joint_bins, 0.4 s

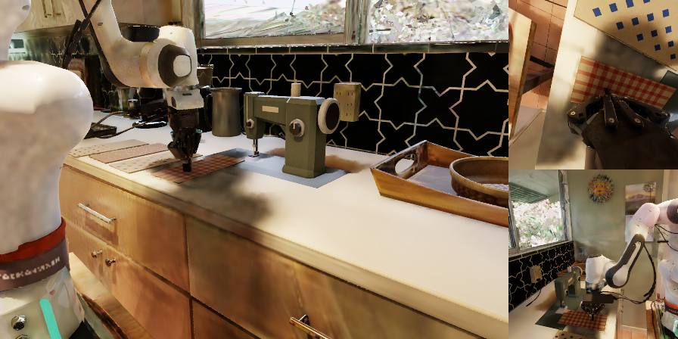R joints 32 1 -3 -144 0 150 92, 423 236 17, 4 4 -100, 90 44 6, 0. Camera -74 -563 293, 65 70 -29, 73 -68 0

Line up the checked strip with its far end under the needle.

130 128 126 128 128 128 128 0
